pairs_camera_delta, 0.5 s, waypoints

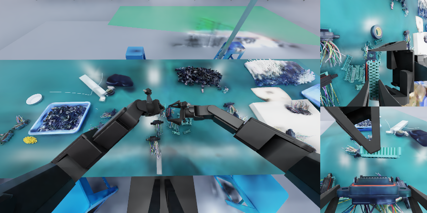R 60 38 548, -96 2 28, 13 -86 49, 93. L 14 13 510, 69 4 73, 71 -28 -65, 12. Base. Camera 628, 0 -50 -87

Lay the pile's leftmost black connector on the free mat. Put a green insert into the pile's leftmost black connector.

R: rotation rx=-0.4 ry=-0.1 rz=+0.0 grip=-41 | L: position x=-1 y=+2 z=+4 rotation rx=+1.7 ry=-0.8 rz=-0.5 grip=-12 | base forward=+0 left=+0 turn_left=+0.0
